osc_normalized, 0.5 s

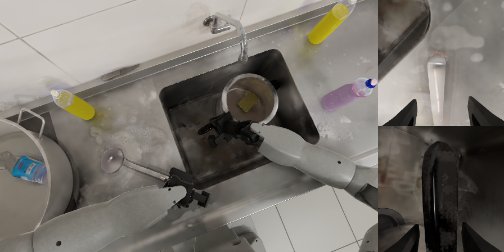R 525 -161 183, 45 41 -79, 81 18 55, 41. L 354 60 362, 2 8 -100, -74 67 4, 49. Camera 400 1 1197, 15 -6 -99, -34 -94 0

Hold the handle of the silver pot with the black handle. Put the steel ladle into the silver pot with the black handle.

[0.000, 0.000, 0.000, 0.000, 0.000, 0.000, 0.66, 0.009, 0.003, -0.154, 0.000, 0.005, -0.001, -0.10]
